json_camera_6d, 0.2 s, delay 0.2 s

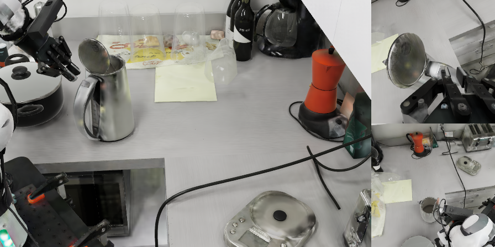R -294 -129 1261, 64 59 50, -23 76 -60, 20. Camera 911, 0 -80 -60
{"arm": {"position": [-0.294, -0.129, 1.261], "rotation": [0.734, -0.271, -0.623, -0.231, 0.763, -0.604], "gripper": 0.020}}

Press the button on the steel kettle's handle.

{"arm": {"position": [-0.313, -0.132, 1.223], "rotation": [0.722, -0.295, -0.626, -0.218, 0.761, -0.611], "gripper": 0.078}}
